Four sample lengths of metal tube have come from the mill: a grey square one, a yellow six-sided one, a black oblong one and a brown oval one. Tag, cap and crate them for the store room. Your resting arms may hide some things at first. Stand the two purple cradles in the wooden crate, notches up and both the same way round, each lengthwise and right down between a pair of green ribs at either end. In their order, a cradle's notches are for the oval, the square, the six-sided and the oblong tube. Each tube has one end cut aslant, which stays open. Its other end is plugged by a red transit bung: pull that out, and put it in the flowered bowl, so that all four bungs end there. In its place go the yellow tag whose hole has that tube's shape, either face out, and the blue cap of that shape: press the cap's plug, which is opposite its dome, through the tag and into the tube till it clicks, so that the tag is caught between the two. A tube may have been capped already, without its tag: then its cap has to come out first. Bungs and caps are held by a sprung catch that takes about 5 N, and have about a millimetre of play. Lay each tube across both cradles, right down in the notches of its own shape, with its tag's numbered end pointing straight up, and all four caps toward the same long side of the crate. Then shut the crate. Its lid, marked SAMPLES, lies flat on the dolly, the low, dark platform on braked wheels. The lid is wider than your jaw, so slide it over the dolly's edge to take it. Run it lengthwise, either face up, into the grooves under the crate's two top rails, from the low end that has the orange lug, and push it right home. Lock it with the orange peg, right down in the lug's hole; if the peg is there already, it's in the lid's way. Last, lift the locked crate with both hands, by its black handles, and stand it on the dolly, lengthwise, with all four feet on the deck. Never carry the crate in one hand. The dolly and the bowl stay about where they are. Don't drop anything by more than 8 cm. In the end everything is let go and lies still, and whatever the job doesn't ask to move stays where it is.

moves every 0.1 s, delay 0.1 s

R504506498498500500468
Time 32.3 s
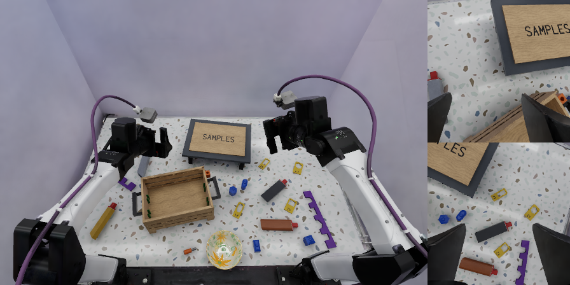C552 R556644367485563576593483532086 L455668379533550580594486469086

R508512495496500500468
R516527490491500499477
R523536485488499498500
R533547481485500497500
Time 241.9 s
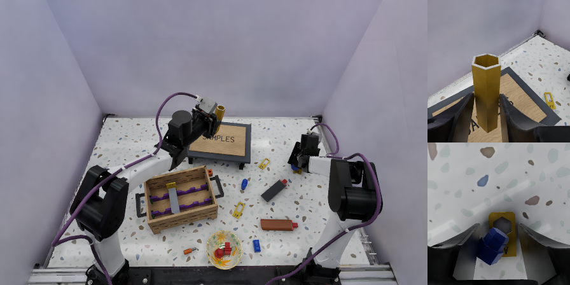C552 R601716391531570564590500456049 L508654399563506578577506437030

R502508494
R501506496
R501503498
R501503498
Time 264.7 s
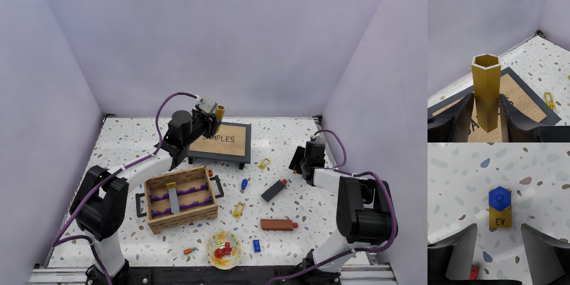C552 R598708382528565571592504460057 L508654399563506578577506437030

R501503499
R501503499
R500503499
R501503499
R501503499
R501503499
R501503499
R501502499
R501502499
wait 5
R501502501
R501504503498500500500
R503507507
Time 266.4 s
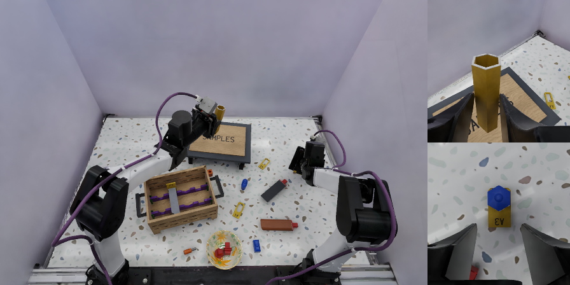C552 R599709382528565570592504460057 L508654399563506578577506437030

R504508512498501500500
R506507516
R507506518499501500500
R508504516
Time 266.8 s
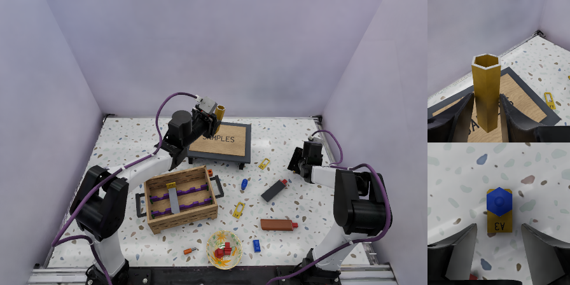C552 R599714384528568567591502459057 L508654399563506578577506437030

R507502515
R505500512501501500500
R504500511
R503498512
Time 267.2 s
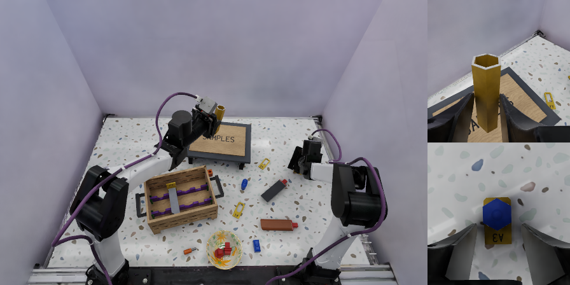C552 R601717386529570566591502458057 L508654399563506578577506437030

R504499511501501500500
R504501510
R503502507
R502502504
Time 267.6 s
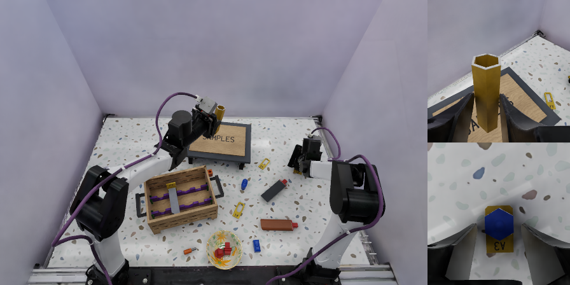C552 R602717389530569566591501458057 L508654399563506578577506437030

R501503502
R501503501
R501503501
R500503501
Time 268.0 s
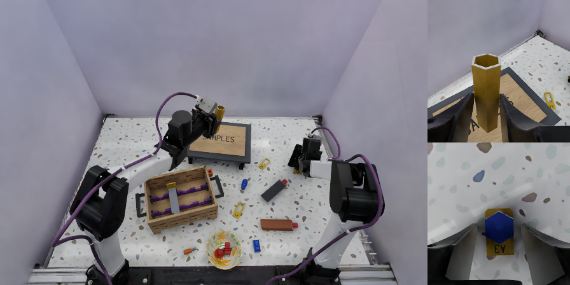C552 R602717390530568566590501457057 L508654399563506578577506437030

R500503501
R500503500
R500503500
R499502499
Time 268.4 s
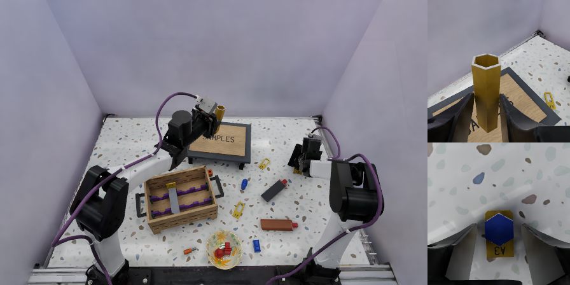C552 R602717390531568567590501457057 L508654399563506578577506437030

R499503498
R498503498
R498502498
R499502498498499501460
R499502498498499501460
R498502498498499501460
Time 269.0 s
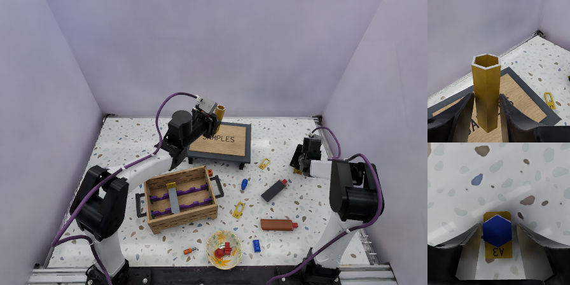C552 R603717390531568566590501457040 L508654399563506578577506437030

R497502498499499501466
R497502498499499501466
R497502498499499501466
R497501498
R497500497
R497496497498500500490
R498493496
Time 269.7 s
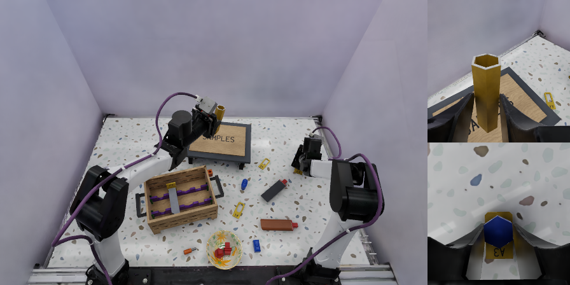C552 R603717390531568566590501457035 L508654399563506578577506437030

R497487494
R497480493497501500490
R493470486495503500490
R491459482494506500490
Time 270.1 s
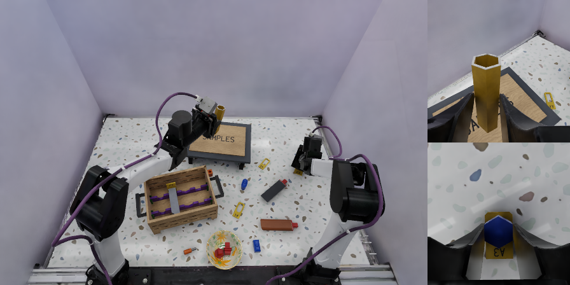C552 R602717388529572563590501457035 L508654399563506578577506437030

R486442477494510499490 L505498501502498498490
R485427476496513497490 L510496501504496497490
R483413477499515495490 L524494501507491493490
R482407475500517494490 L538494500510488490490
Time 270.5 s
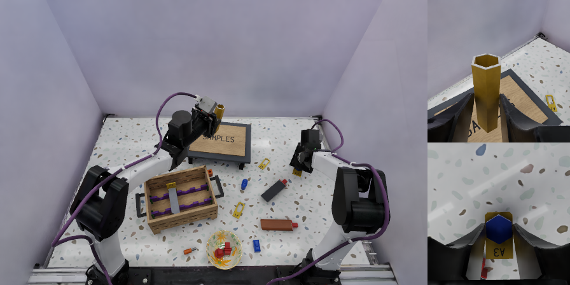C552 R596706381530579553588498453035 L508653400561504579579507439030

R481403479503515493490 L559508494509487489490
R480402482505514493490 L570519491506487488490
R479402491510510494490 L578526486505489490490
R478403499513508496490 L581527483504491492490
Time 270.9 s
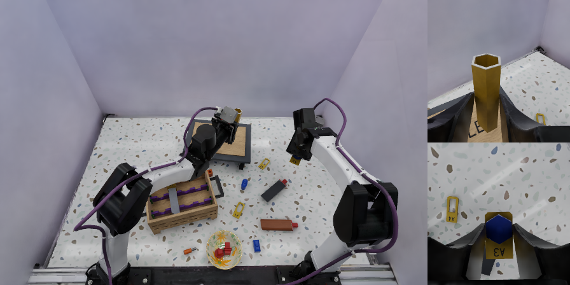C552 R585680379535579551585497447035 L527657396555494584584506446030

R480415507516505497490 L584525480505494493490
R482427514516504497490 L585526479505496494490
R489457514511504497490 L577524478505499495490
R494477514507504496490 L567523478504500496490
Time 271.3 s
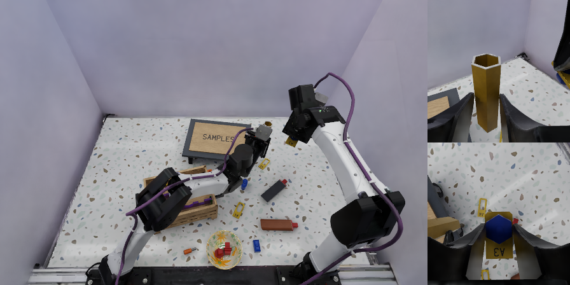C552 R576656382534572561584506447035 L556666389552487584585502448030

R501489509504504496490 L547517483503501497490
R505490507504504496490 L533510488503501497490
R503484507507503497490 L519506492503501499490
R502482508509503498490 L515503491502502499490
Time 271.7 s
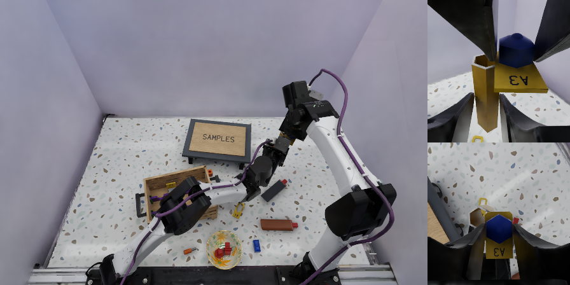C552 R575657383536573558584501446035 L570671386551483584586500448030

R502481508509503499490 L514504489502503501490
R501481508509502499490 L513505489501503501490
R501481508509502499490 L514504489501504501490
R501481508509502499490 L514505489501504501490
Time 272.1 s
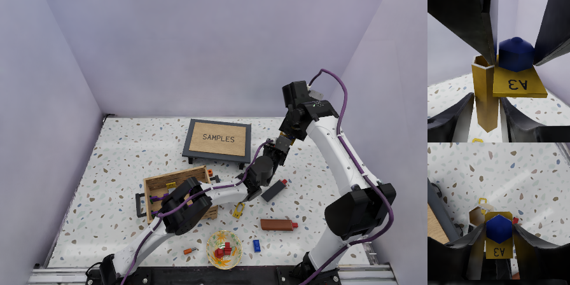C552 R575657383537573558584501445035 L570670386550482585586500449030

R501482508509502499490 L513505489501504501490
R500483508509502500490 L511506489501503501490
R498484508508501500490 L509506490500503501490
R496485508507500501490 L508506492500503502490
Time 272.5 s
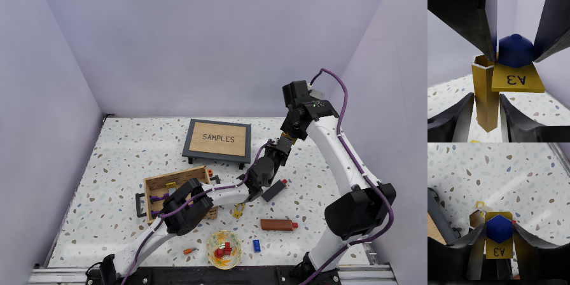C552 R577656383540571558582499443035 L571670385550481584586500449030

R494486507507499502490 L507505493500503502490
R493490506506498503490 L507506494500503502490
R493493505505498503490 L507508494499503503490
R493496505504498503490 L506509494499503503490
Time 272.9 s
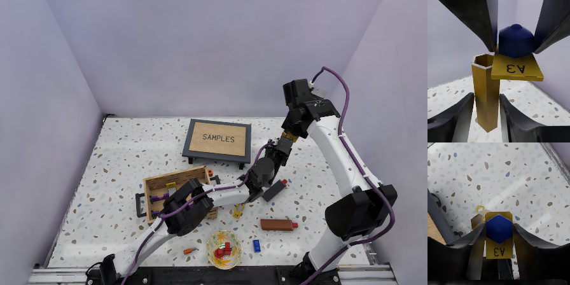C552 R577653384541568561582502443035 L572669385550480584586500449030

R495502502 L505507496499502503490
R507511493494501498490 L492500510
R512514489491502497490 L480496524499493499490
R512514489491502496490 L477495528499492498490
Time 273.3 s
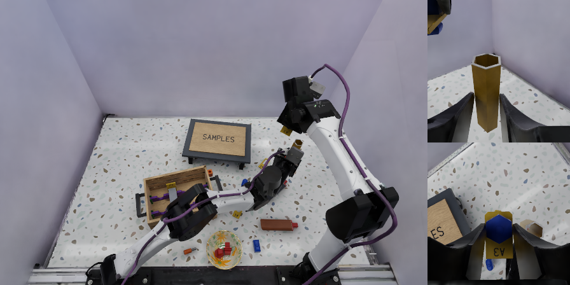C552 R572649388535564568584511446035 L579673376559483578580503440030

R510513489492502497490 L480495523500493498490
R508512491493501497490 L487495513500495498490
R506509494495501497490 L496494500500498498490
R503507497496501498490 L502494493
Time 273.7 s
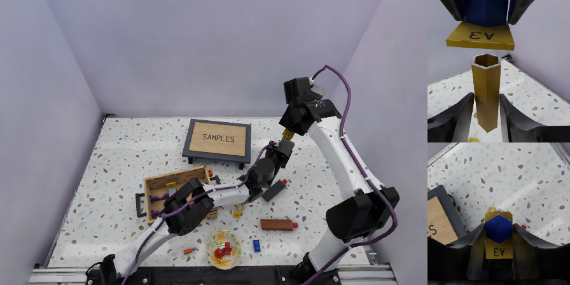C552 R574651386537567565583508445035 L573673385553483583584503446030

R502506499497501498490 L504494491
R502505500 L504495491
R501502502 L503494493
R501500502 L501495496
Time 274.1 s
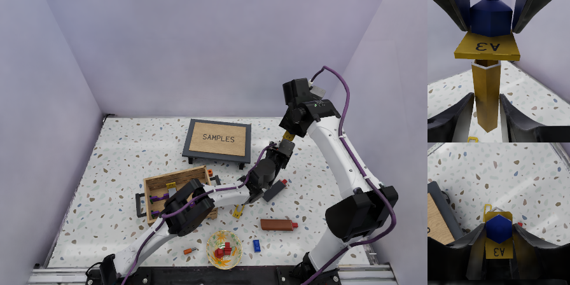C552 R574653385538569562583505445035 L573673384553483583584503446030

R501498502 L499494499
R500498502 L498493501
R500498502 L499493501
R499498502 L499492501
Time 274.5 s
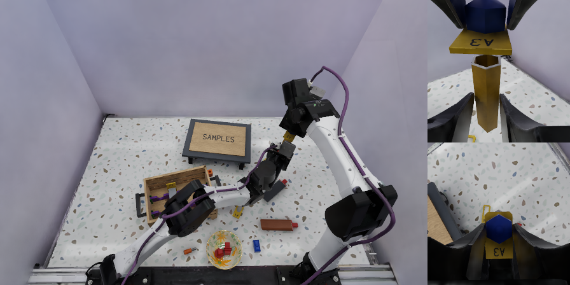C552 R575653385539568562583504444035 L574674383554483583584503446030

R499497501 L499492501
R499497501 L499493501
R500497501 L499493501
R500498501 L499494501
L499496501
L500498501
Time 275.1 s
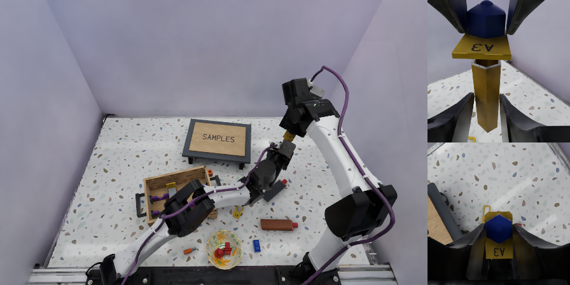C552 R575653385539568562583504444035 L573672383553482583584502446030

R501500501
R502501502
R502503503499500501490
R502506504
R502506505498501501490
R500507504
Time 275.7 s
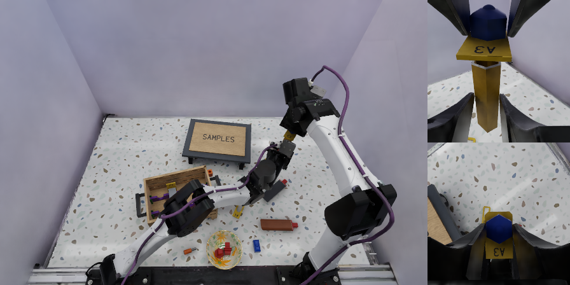C552 R576653386539568561582504443035 L573672383553482583584502446030

R499505503
R499505500
R499503499
R499503498
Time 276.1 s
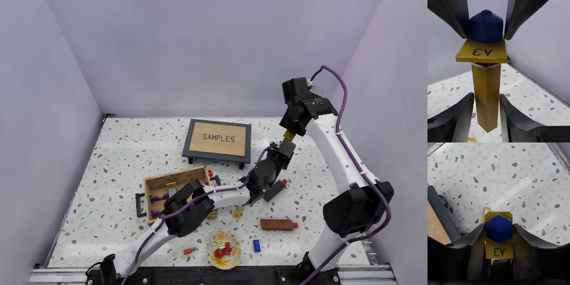C552 R576654387539569561582503443035 L573672383553482583584502446030

R499503498
R499503498
R499503498
R499503499
R499503499
R499503498
R499503499
R499502499
R500502499
R500502499 L500502500
L500503500
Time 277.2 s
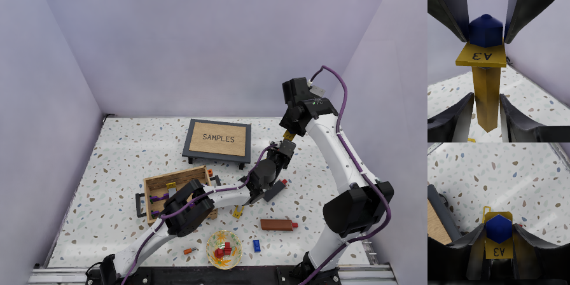C552 R575654387539569561582504443035 L574671383553481583584502446030

L500503500
L501503500
L500502500
L500502500
L500502500
L500502500
L500502500
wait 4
R499500499
R499501499
R498502498499499500490
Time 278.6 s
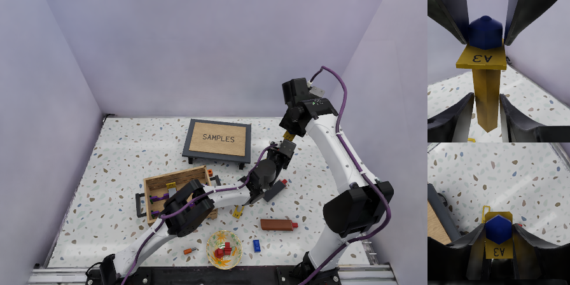C552 R576655386539570560582503443035 L574671383554482582584502446030

R499503499
R499503500499500500490
R499504500
R498502501499500500490
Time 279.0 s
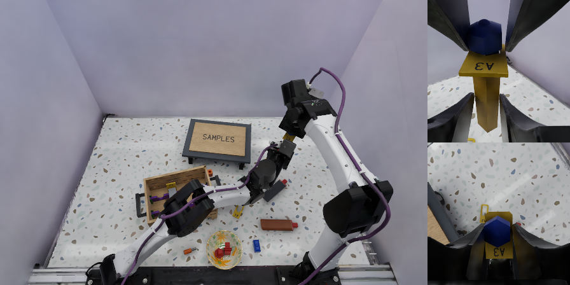C552 R576656386539571559582502443035 L574671383554482582584502446030

R499502501
R499502501
R499502501
R499502501
R499502501
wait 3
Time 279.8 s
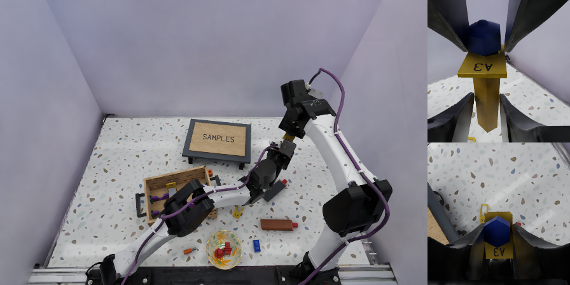C552 R576657386539571558582502443035 L574672383554483582584502446030

L500498500
R500498500
L499498500
hold
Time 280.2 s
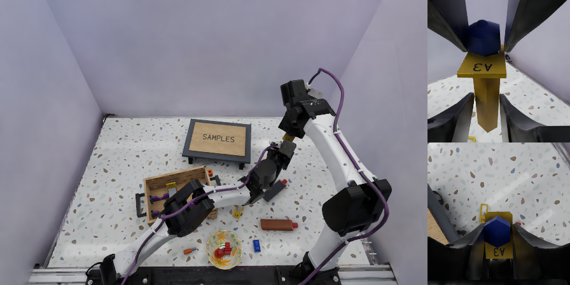C552 R576657386539571558582501443035 L574672383554483582584503446030

L499498500
hold
hold
hold
R500498501 L500504500
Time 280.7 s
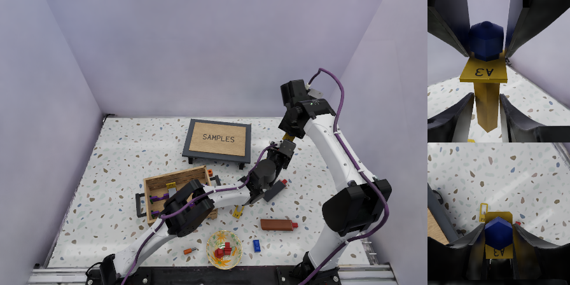C552 R575657386539572558582501443035 L574671383554481582584502446030

R500498501 L500504500
R500498501 L500504500
R500499500 L500504501
R499499499 L500503501
R499499498 L500503500
R498500498500499500490 L500503500
R498500498 L500503500
R498499498 L500503501
R498500498 L500503500
R498500498 L500503500
R498500498 L500503500
R499500498 L500503501
R500500498 L500503501
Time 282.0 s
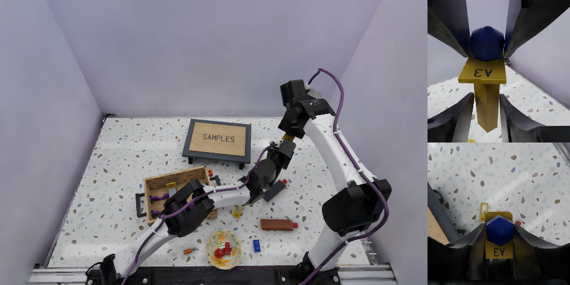C552 R575657386539572558582501443035 L574671383554481582584502446030

R500500498 L500503500
R500499498 L500502500
R500498498
R500498498
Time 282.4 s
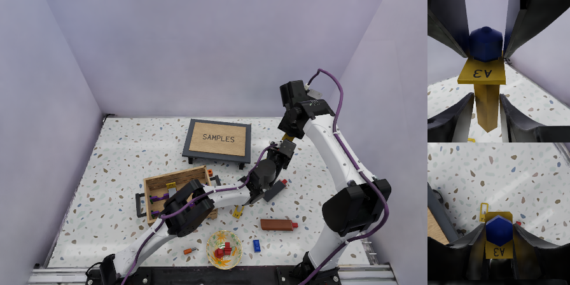C552 R575658386539572558582501443035 L574671383554482582584502446030

R500498498
R500499498
hold
hold
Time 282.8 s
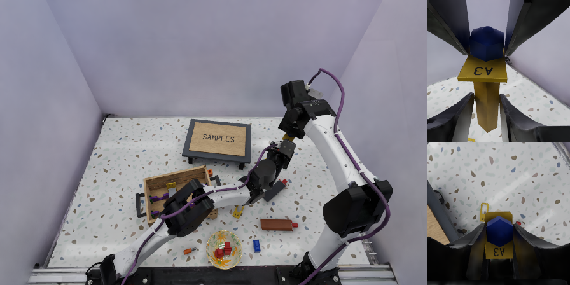C552 R575657386539571558582502443035 L574671383554482582584502446030

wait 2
R500501499499500500514
R500501499499500500511
R500501499499500500510
hold
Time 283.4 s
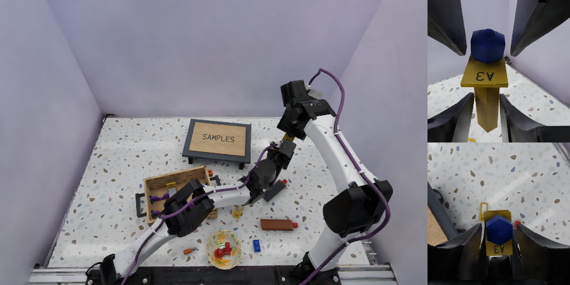C552 R575657385539572558582502443045 L574671383554482582584502446030

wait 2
R499497502501500500500
R500494502502500501500
R500491503503500501500
R501488503504500501500
R501488503504500501500
R501488503504501501500
R501488503504501501500
R501488503504501501500
R501489503504501501500
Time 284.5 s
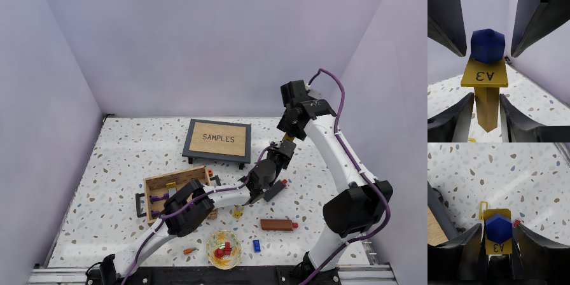C552 R575657385538572558582502443045 L574671383554482582584502446030

R501489503504501501500
R501490502504500500500
R501493502
R501496501
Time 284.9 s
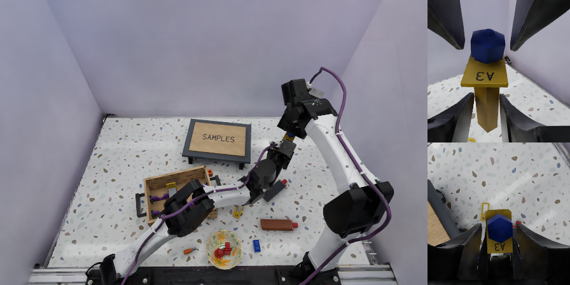C552 R575655385538571559582503443045 L574671383554482582584502446030

R501499502
R501502503
R501503503
R501503502
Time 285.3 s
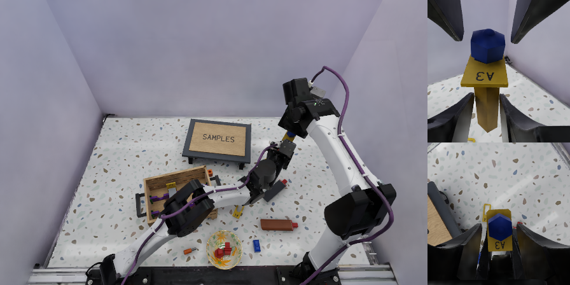C552 R575654385538570561582505443045 L574671383554482582584502446030

R501504501
R501504500
R501505499
R501505499
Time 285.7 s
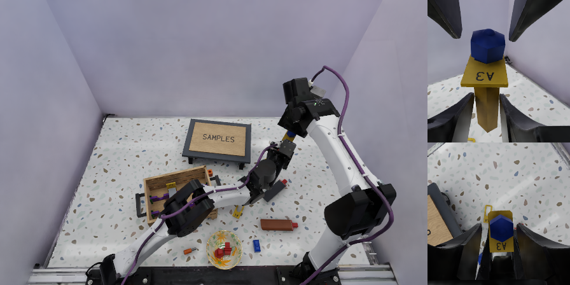C552 R575653386538569562582505444045 L574671383554482582584502446030

R501505499
R501503499
R501502500
R501502500
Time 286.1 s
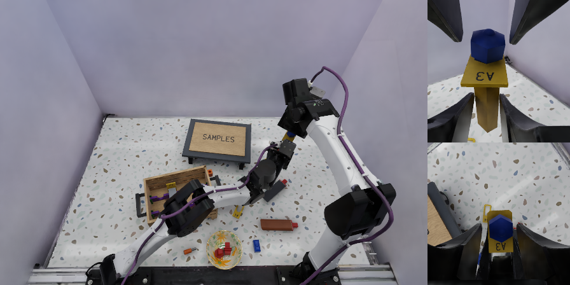C552 R575654386538570561583505444045 L574671383554482582584502446030

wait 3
R501501500499501500460
R500501500499501500460
R500501500499500500469
R500501500499500501472
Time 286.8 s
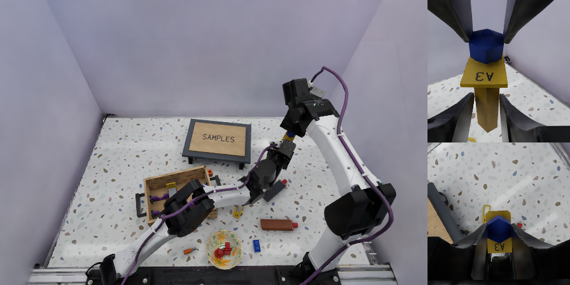C552 R575654386538569561582504444029 L574672383554482582584502446030

R500501500499500501472
R500501500499500501472
R497505495493499503490
R496509489488498506490
R496509488485498508490
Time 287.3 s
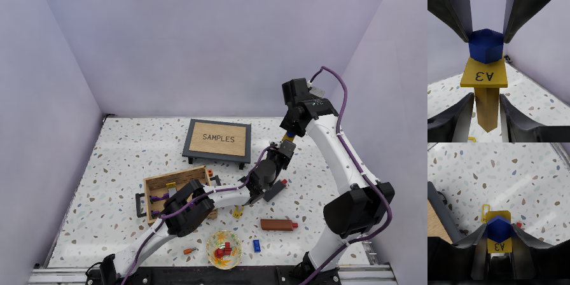C552 R575655386538571559582503444029 L574672383554482583584502446030

R496510487484498510490
R497507492487499509490
R498505496491499508490
R499502499494500506490
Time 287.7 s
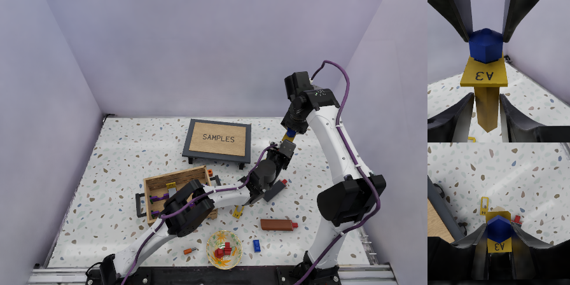C552 R576655386534578552583502444029 L574672383554482583584502446030

R499501500496500505490
R498500500498500504490 L500498500
R498500500499500504490 L500498500
R498501499499500503490 L500495500501500498490
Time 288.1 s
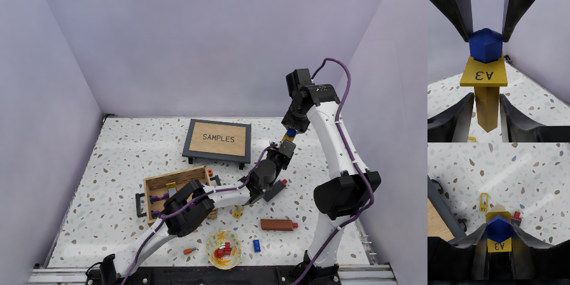C552 R576655387532581549583501444029 L574672383554482583584502446030

R498503499498500503490 L500493499
R498506499498500502490 L500490500501500497490
R498509499497500502490 L500487500502500496490
R498510499497500502490 L500486500502500496490
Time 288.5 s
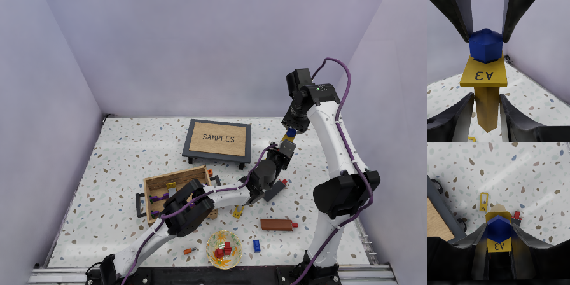C552 R576656387532581549583501444029 L574672383554482583584502446030

R498511499496501502490 L500485499502500496490
R498511499496500502490 L500485500502500496490
R498509499497500502490 L499485500502500496490
R498506499498500502490 L499483500502500495490
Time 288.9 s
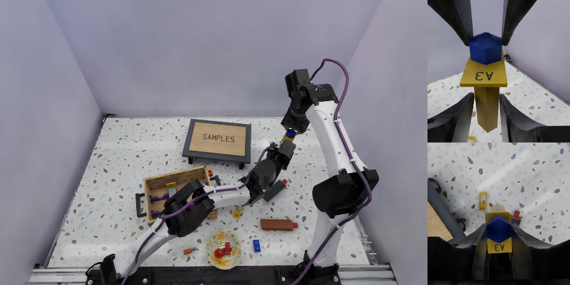C552 R576657387532582547583500444029 L574673383554483583584502446030

R498504498 L499482499503500495490
R498504498 L500482499503500495490
R498504498 L499483500502500495490
R498504498 L499483500502500495490
R498504498 L499483500502500495490
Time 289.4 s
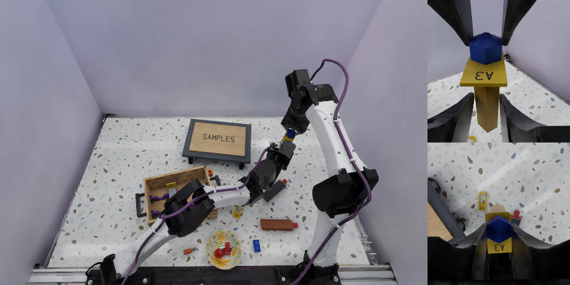C552 R576657387532582547583500444029 L574673383554483583584502446030

R498504498 L499483499503500496490
R498504498 L499483499503500496490
R498503498 L500483499503500496490
R498496498501500501490 L500490500502500498490
R499489498503500501490 L500497501500500499490
R499486498504500501490 L500500501500500500490
R499483498505500502490 L500502501
R499483498505500502490 L501502500
R499483499505500501490 L501502500
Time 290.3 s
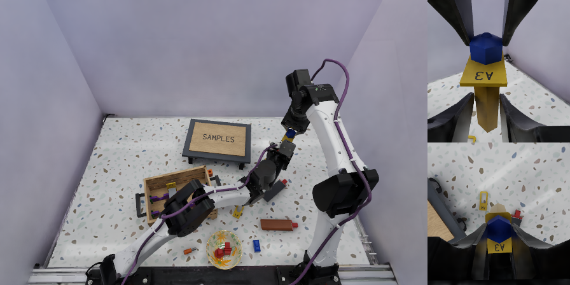C552 R576657387531583547582501443029 L573673383553483583584502446030

R499484499504500501517 L501503500
R499485499504500501517 L501504500
R500486499504500501516 L501505500
R500487500505500500500 L502513500497500505490
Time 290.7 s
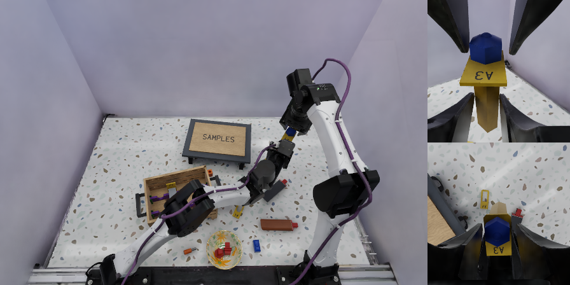C552 R575657386530583547582503443044 L573669383552477582584499446030

R501486502505500500500 L502522501496500508490
R501486502505500499500 L502524501495500509490
R502486502505500499500 L502523501495500509490
R502490499502500499500 L502521500496500508490
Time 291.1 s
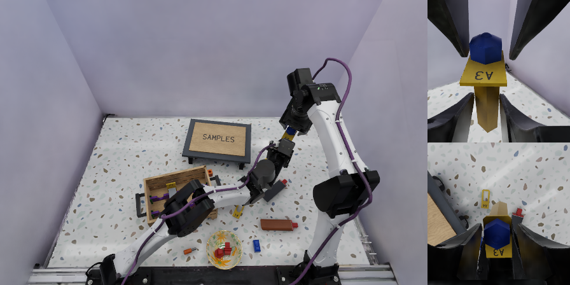C552 R575656387529583548582504443045 L573669383552478582584499446030

R503494497500500498500 L501517500497500506490
R504494494496500498500 L500512500498500503490
R505496489492499497500 L499509501
R510494484489491494500 L496512504495501504490
